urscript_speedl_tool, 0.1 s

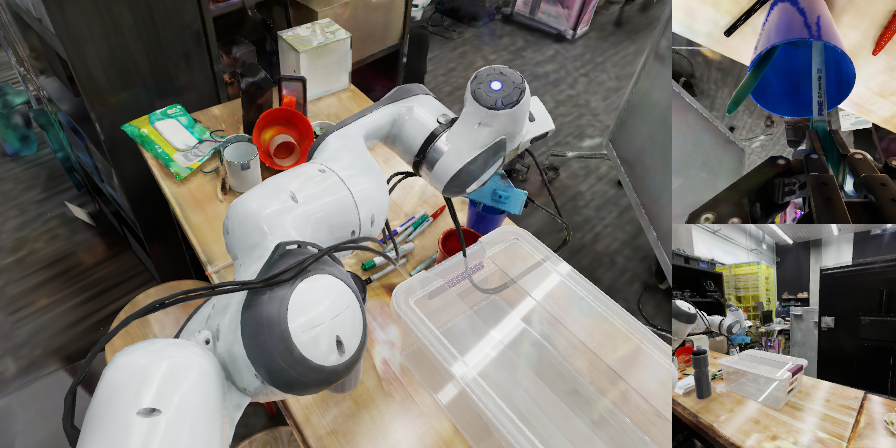R 292 634 718, 26 85 46, -88 1 48, 12. Camera 772, 0 73 68, 100 0 0

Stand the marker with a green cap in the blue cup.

speedl(in_tool([0.018, -0.001, 0.028, 0.00, 0.00, 0.00]), a=5)
rq_move(255)
